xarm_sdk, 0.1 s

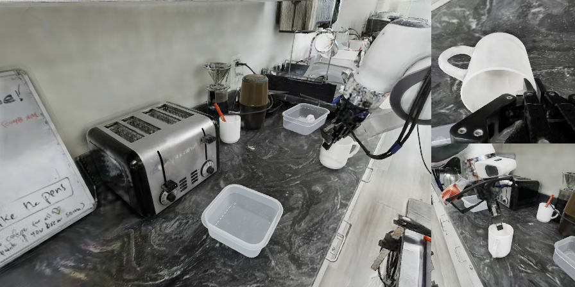R 431 -136 83, 27 -14 -95, 46 89 0, 7. Camera 321 519 447, 55 -66 -52, -78 -63 -3
arm.set_servo_cartesian([430.5, -135.6, 83.3, -179.9, 17.7, 152.9])
arm.set_gripper_position(67)

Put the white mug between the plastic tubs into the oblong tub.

arm.set_servo_cartesian([439.8, -143.7, 139.0, -180.0, 17.7, 153.8])
arm.set_gripper_position(1)
